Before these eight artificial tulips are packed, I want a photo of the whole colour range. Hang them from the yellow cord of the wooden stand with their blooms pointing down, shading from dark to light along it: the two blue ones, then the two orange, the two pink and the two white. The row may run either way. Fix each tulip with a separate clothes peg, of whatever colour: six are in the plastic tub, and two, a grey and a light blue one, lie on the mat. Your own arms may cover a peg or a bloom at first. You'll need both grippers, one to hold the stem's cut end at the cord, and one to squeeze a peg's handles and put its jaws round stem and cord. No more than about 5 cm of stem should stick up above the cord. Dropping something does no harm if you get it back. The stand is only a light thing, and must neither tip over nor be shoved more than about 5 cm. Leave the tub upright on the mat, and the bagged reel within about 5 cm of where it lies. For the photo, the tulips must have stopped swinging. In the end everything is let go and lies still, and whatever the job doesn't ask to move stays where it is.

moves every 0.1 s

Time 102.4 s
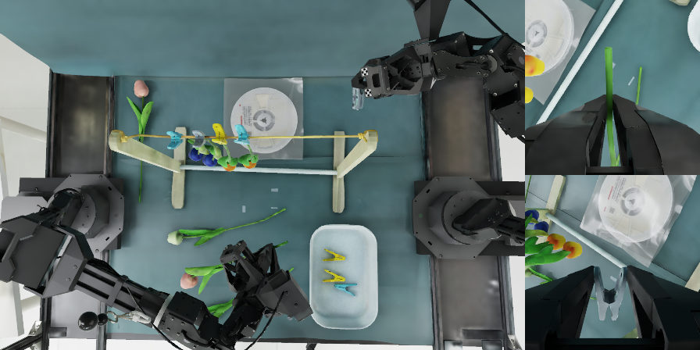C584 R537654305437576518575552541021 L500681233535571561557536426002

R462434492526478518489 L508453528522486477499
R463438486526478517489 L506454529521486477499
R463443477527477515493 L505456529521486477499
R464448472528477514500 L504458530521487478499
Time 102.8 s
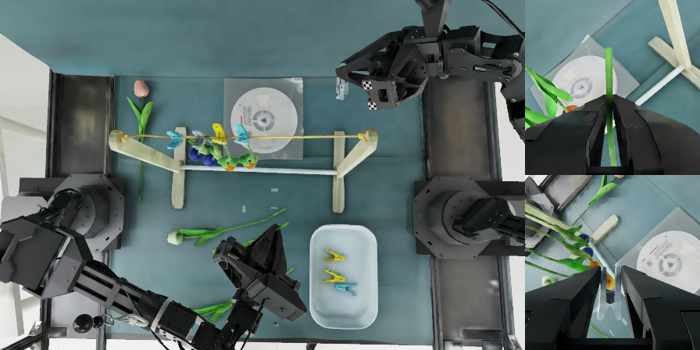C584 R526633301420557521551544574013 L502665243539544581578531446002

R465453464528477513500 L503462533521487478499
R466457460528477512500 L501464535521487478499
R464466454527477511500 L499468541521486479499
R462472450527478510500 L497472544521486481499
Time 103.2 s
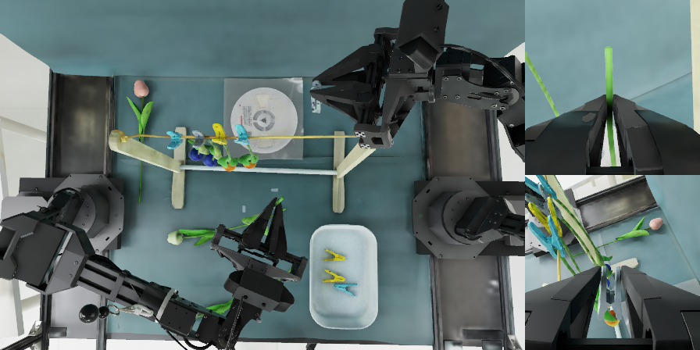C584 R514621288410541514523518596013 L502650255534515593592514464002

R458485454522481508500 L495480547519489485499
R456495462518485506500 L493487548516492489499
R462504478510491504500 L492494542511496495499
R471506489505495503500 L491496536507498498499
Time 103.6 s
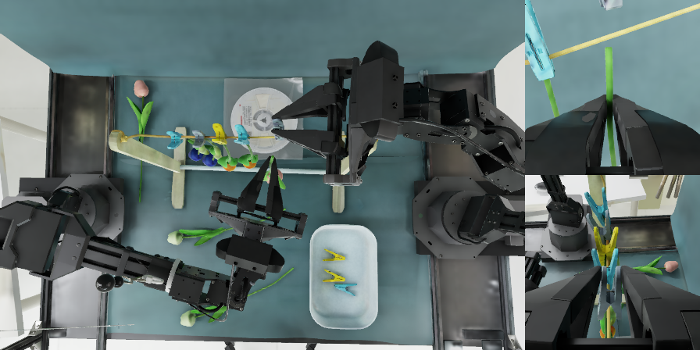C584 R501619277406534506506499600013 L500645271526497597596505474002

R483503496 L494500525504499500499
R491500498 L496502516
R495498496 L499504507502500502499
R495498496 L500504503502500502499
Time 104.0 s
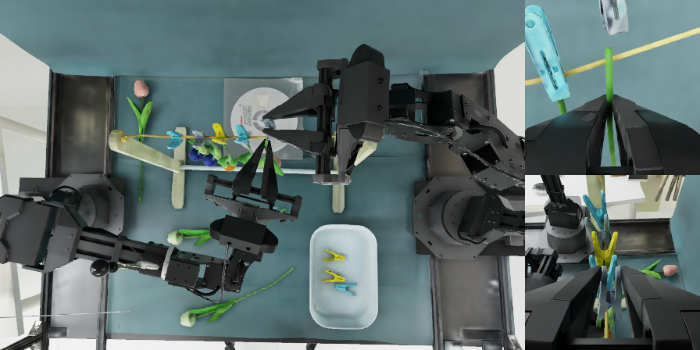C584 R499620277406534506506498600013 L499644276525496597597504475002

R495498496 L501504501502500502499
R495498496 L501504501502500502499
R497498497 L500504501502500502499
R499498498 L500504501502500502499
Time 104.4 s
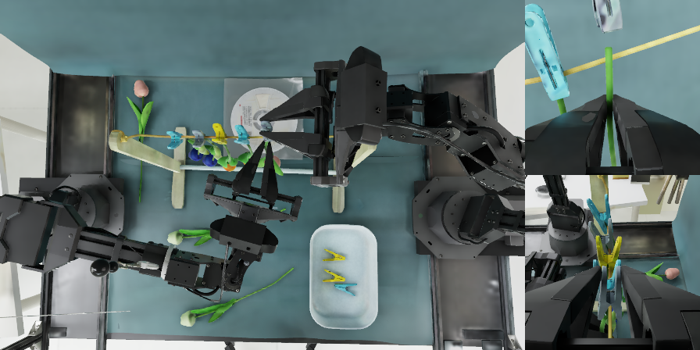C584 R498620276406533505505498600013 L499645276526496597597505474002

L501503501
L501502501
hold
hold
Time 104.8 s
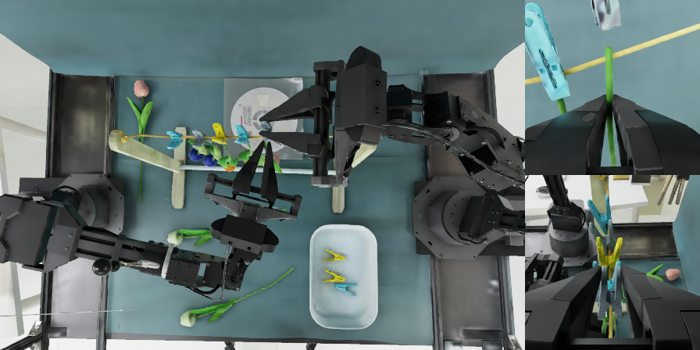C584 R498620276406532505505498600013 L499645276526495596597506475002

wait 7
R499501499 L501502500
R498501500 L501503501
R497503500 L501504501
R497504500 L501505501
R498507501 L500503501
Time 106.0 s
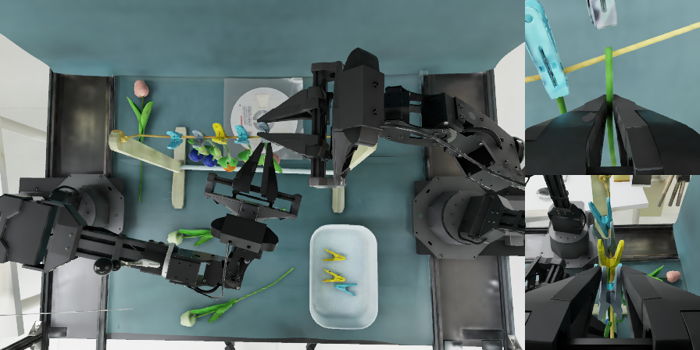C584 R497620276405532505504498600013 L499645277526495596597506475002

R500511500
R500514500
R502514500
R503511499
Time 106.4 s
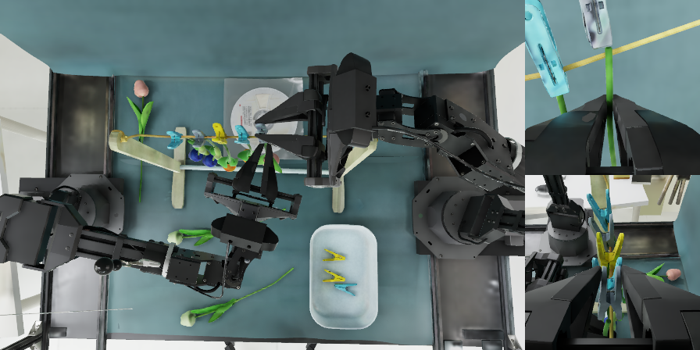C584 R496623276405532505504498600013 L499646277526495596597506475002

R504509500
R504509500
R504511500
R504510501
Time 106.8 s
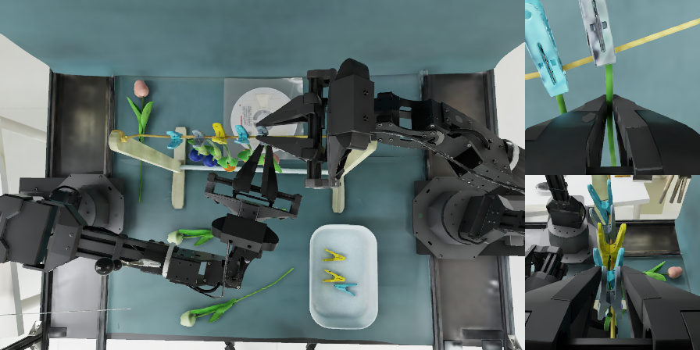C584 R496626276405532504504498600013 L499646277526495596597506475002

R504508501
R504506500
R504503501
R503503501
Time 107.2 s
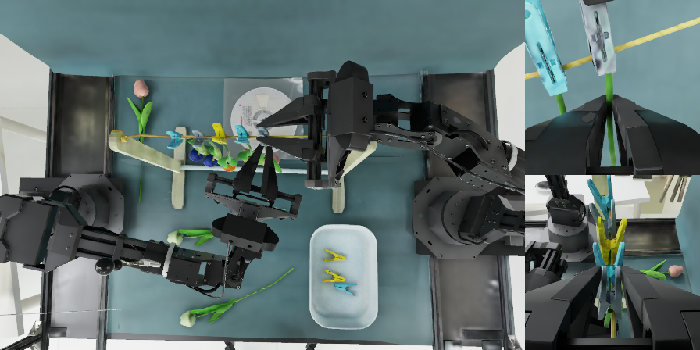C584 R497627276405532505504498600013 L499646277526495596596506475002

R503502500
R503502500
R503503500
R503502501
R502501501
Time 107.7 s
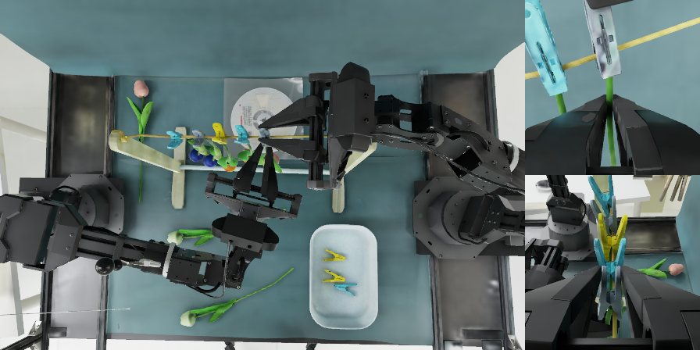C584 R497628276405532504504498600013 L499646277526495596596506475002

hold
hold
hold
R500500501500500500513
R500500501500500500513
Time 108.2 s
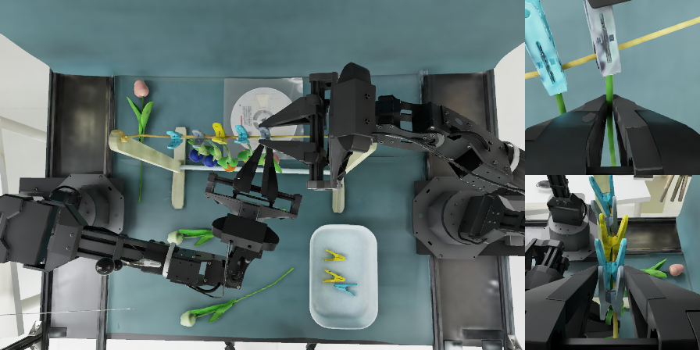C584 R497628276405532504504498600021 L499646277526495596596506475002

R500501500500500499508
hold
hold
hold
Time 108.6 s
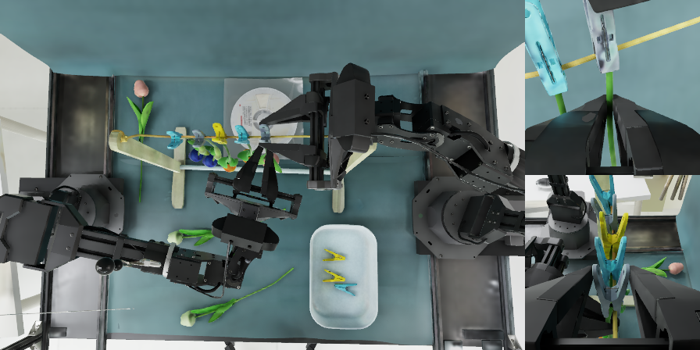C584 R497628276406533504504498600025 L499646277526495596596506475002

hold
hold
hold
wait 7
R500499500500500501510 L500499500500500500514
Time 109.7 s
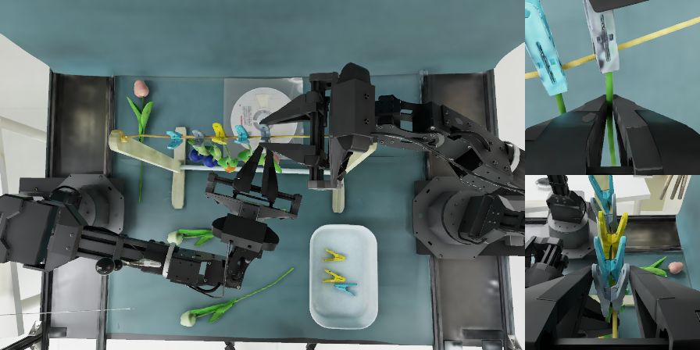C584 R497628276406533504504498600026 L499646277526495596596506475003

R500500500500500500510 L500500500500500500514
R500499500500500500506 L500500500500500500510
hold
hold
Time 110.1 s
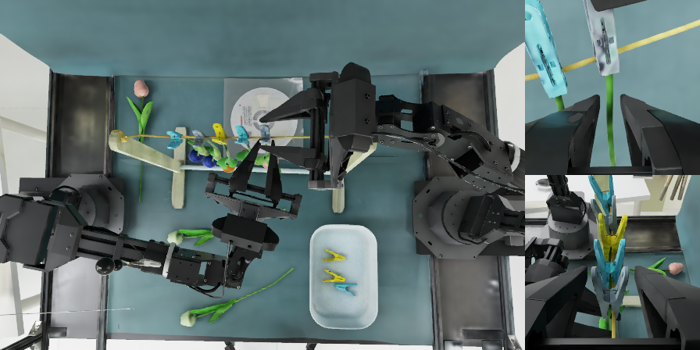C584 R497628276406533504504498600033 L499646277526495596596506475014

hold
hold
R506491500 L498499489
R512482498 L495500478
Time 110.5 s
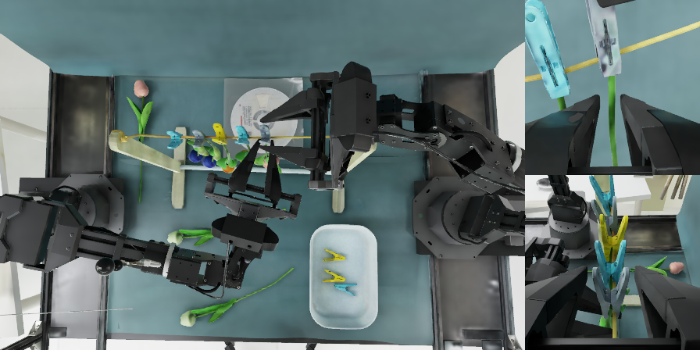C584 R498627276406533504504498600033 L498646276525495597597506476014

R515479490501499499500 L487503463498503508500
R517479482502498497500 L481507452495506516500
R513490473503496495505 L473508459492510524507
R509499467503495493505 L469508472490512528507
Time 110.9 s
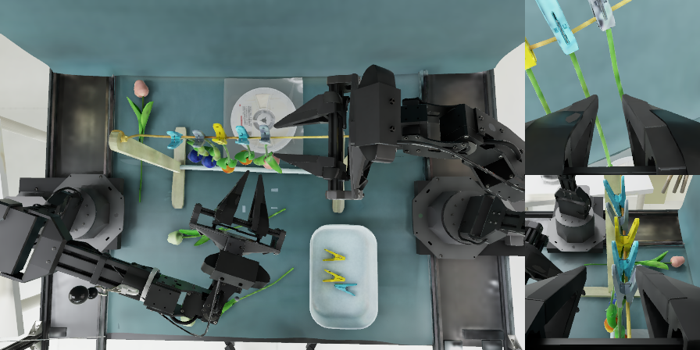C584 R503622271407538503502497600035 L492649262532506594591526467018

R507507465502494492500 L467511485490514529500
R506511466502495491500 L467514490490516530500
R506514468502496491500 L465517490491518529500
R507516468501496491500 L465518490491520529500
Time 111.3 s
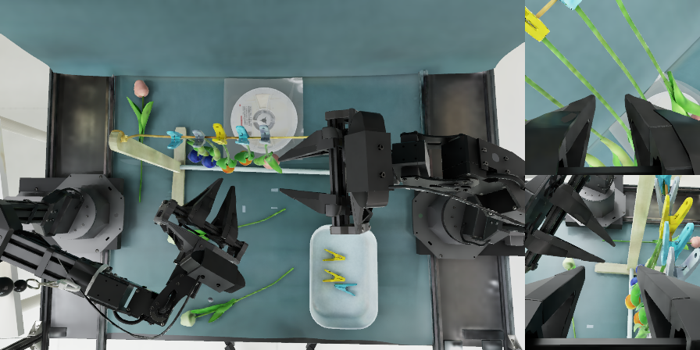C584 R504625260412547499497496600036 L480654260543530585568552448020

R507521469500496490500 L464520491491521528500
R507525469500497489500 L463521493491521527500
R507532469499498488500 L461524493492523527500
R508536468499498487500 L460526494492524526500
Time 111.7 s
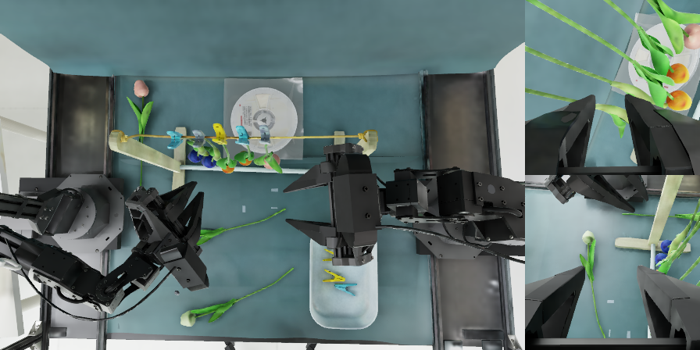C584 R506632249418557496494499600036 L466660258549553569530564430020

R509540470499499486500 L460528496492525525500
R510542471499499486500 L459530498493524525500
R511546472499500485500 L458533501494525524500
R512549471498501484500 L458536500494525524500
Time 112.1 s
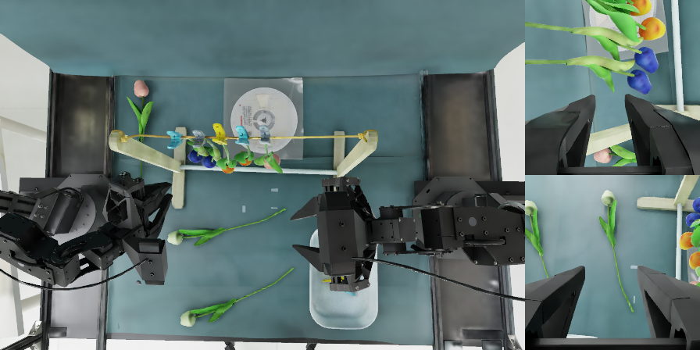C584 R509645239428569494495503600036 L451669259548572549485562423020

R513553471499501484500 L458538500494526523500
R514557472500502483500 L458540500494526522500
R514559472500502482500 L459541501495526521500
R516560473501502482500 L461542501495525520500
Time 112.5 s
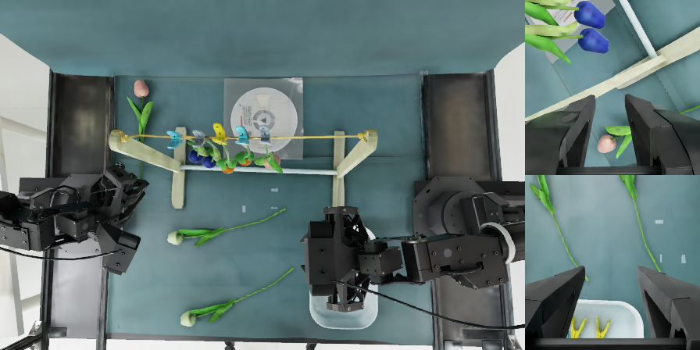C584 R514661229441581494500507600036 L436681260541586531445550433020

R516561475501503483500 L463544502496524519500
R517561475502503484500 L465545503496523518500
R519561476502503484500 L467546503495523518500
R520560477503503484500 L469546503495522518500
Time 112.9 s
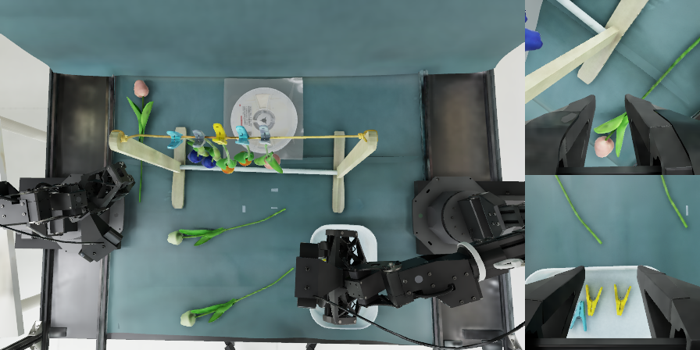C584 R519680221456590496508508599036 L423695263529594519418535455020

R521561478503503485500 L473547502493522518500
R521562479503503485500 L476546501491523518500
R522563479503503486500 L482547501488523517500
R523564481504504486500 L486547500485523517500
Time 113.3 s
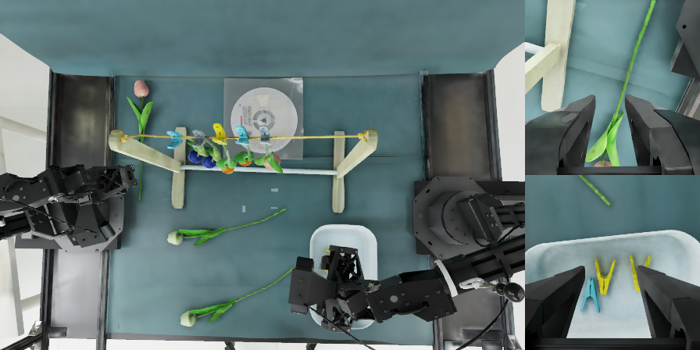C584 R525699213471596499515505599036 L414709265513599506403514482020

R522561484504504487500 L491546499484520514500
R521558487504503489500 L494544499483518511500
R517548492503502492500 L496539498486512507500
R514541495503500494500 L497535497489507505500
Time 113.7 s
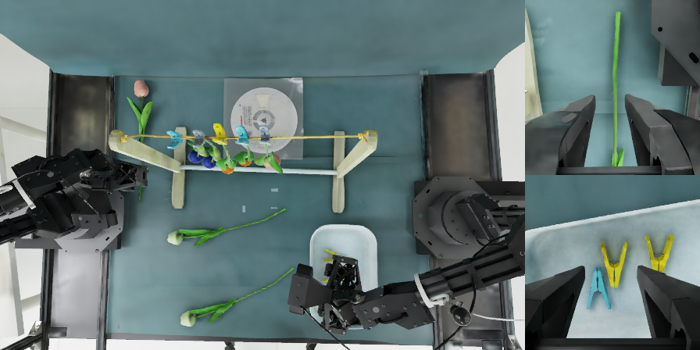C584 R530716208481598502521502598036 L412722267501600491400502502020

R511530499502500496500 L498526495492504503500
R509523501502499497500 L499519494494502502500
R508514502502499498500 L498512494496500502500
R507509502502499498500 L498508493496499501500
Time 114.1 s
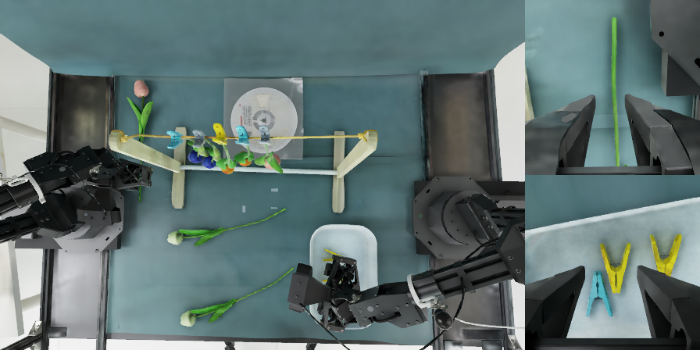C584 R531722207483599503522501598036 L412727267500599488400501505020

R507506502502498498500 L499506494497499501500
R507506502502498498500 L499505494497499501500
R507506502502498498500 L499505494496500502500
R507506502502498498500 L498505494496500502500
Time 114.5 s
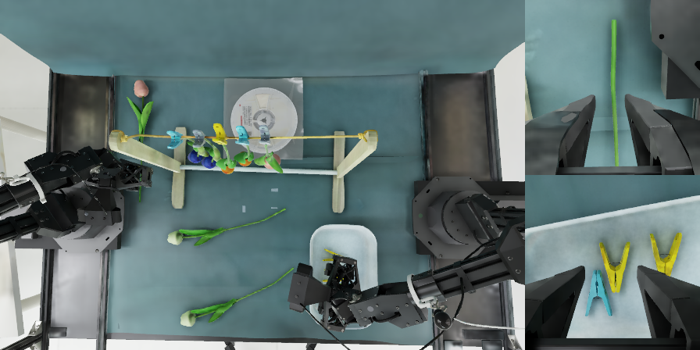C584 R531722207484599503522501598036 L412728267499599487400500505020

R505505502 L498504495497499501500
R503503502 L499502496
R502502502
hold
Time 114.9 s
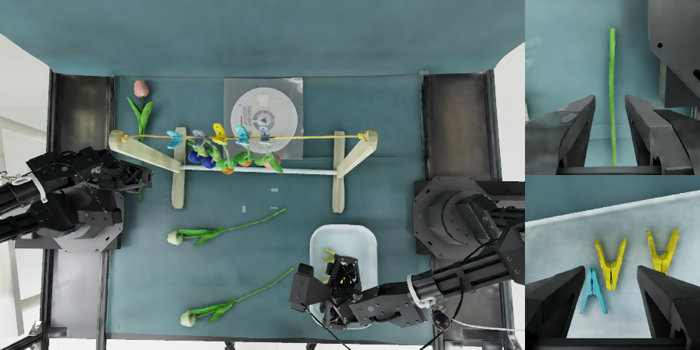C584 R532723208485599504520499598036 L412728266499599485400500504020

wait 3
R501509499500500498500 L500507501500501500494
R502519499499500496500 L501514501500502500494
R503530499499500494500 L500522501500502500500
R502534499499500494500 L500526501500502500500
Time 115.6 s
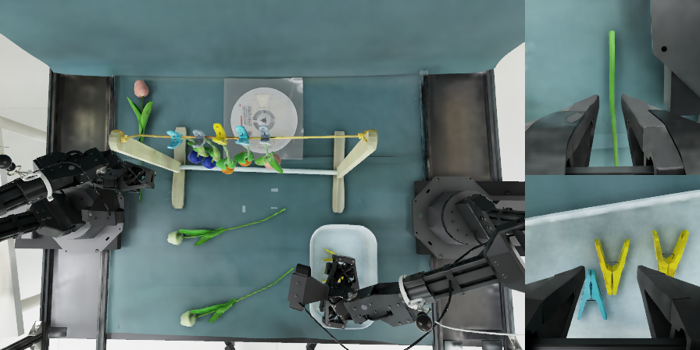C584 R533730207490599504518498598036 L412734266499599485400500507015

R501532500499501496500 L499525501
R500528502499501497500 L500522501
R499522502 L500516501
R498517503 L500513501
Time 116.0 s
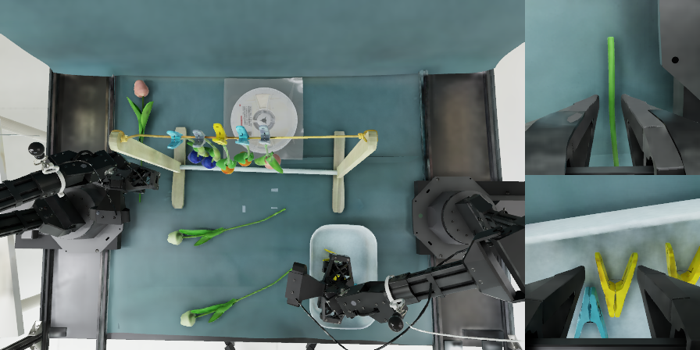C584 R534740206493600503517498598036 L412741266498599485400499507015

R499512503 L499509500
R499509503 L499507500
R499508503 L499505500
R499508503 L499504500
